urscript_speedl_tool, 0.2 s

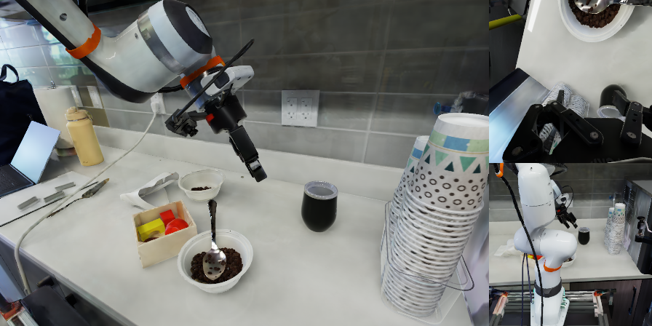R 19 224 425, 44 85 -30, -8 37 93, 76. Camera 425, -2 41 91, 100 4 0

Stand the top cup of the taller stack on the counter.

speedl(in_tool([-0.089, -0.049, 0.023, 0.20, -0.36, 0.23]), a=5)
rq_move(22)
